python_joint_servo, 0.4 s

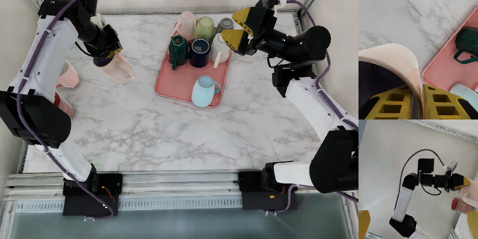R joints 5 84 54 54 -66 94, 357 -128 367, 32 93 16, 33 5 -94, 93. L joints -8 109 108 -72 11 -36, 413 206 193, 25 -24 -94, 39 -86 33, 7. Camera -34 7 810, 32 -1 -95, -2 -100 0
right.servo_j([0.080, 1.464, 0.945, 0.942, -1.159, 1.645])
right.gripper.move(0.093)
left.servo_j([-0.143, 1.910, 1.886, -1.248, 0.188, -0.633])
left.gripper.move(0.007)

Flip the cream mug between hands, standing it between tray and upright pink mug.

right.servo_j([0.060, 1.456, 0.929, 0.851, -1.162, 1.720])
left.servo_j([-0.141, 1.995, 1.802, -1.142, -0.147, -0.501])
left.gripper.move(0.000)
